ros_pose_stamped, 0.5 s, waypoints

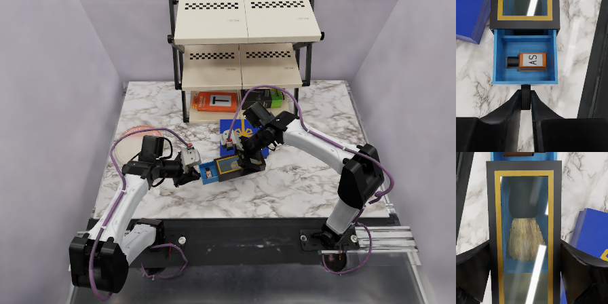R 235 10 144, -18 66 -73, 97 25 -1, 72. L 195 159 134, 22 -82 -53, -96 -26 1, 10. Camera -179 54 929, 51 -1 -86, -1 -100 0
right_pose: {position: {x: 0.2355, y: 0.0095, z: 0.1440}, orientation: {x: -0.570, y: -0.734, z: -0.222, w: 0.296}}
right_gripper: {position: 0.0715}
left_pose: {position: {x: 0.1954, y: 0.1585, z: 0.1345}, orientation: {x: 0.697, y: -0.528, z: 0.383, w: 0.298}}
left_gripper: {position: 0.0096}

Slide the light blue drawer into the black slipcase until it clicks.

right_pose: {position: {x: 0.2321, y: 0.0324, z: 0.1464}, orientation: {x: -0.564, y: -0.736, z: -0.228, w: 0.295}}
right_gripper: {position: 0.0565}
left_pose: {position: {x: 0.2058, y: 0.1417, z: 0.1363}, orientation: {x: 0.696, y: -0.522, z: 0.395, w: 0.295}}
left_gripper: {position: 0.0000}
